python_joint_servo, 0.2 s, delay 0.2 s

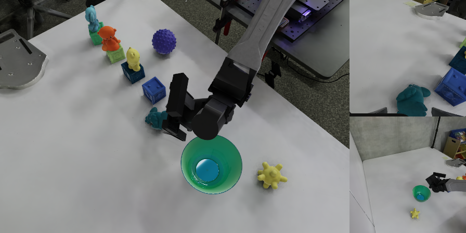R joints 15 162 125 -22 55 46, 593 35 59, 50 -71 -49, -78 -62 10, 72. Camera 756 258 627, -29 -34 -89, -75 66 -1
arm.servo_j([0.264, 2.821, 2.185, -0.379, 0.962, 0.810])
arm.gripper.move(0.072)

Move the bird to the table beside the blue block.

arm.servo_j([0.235, 2.896, 2.261, -0.369, 0.950, 0.765])
arm.gripper.move(0.073)
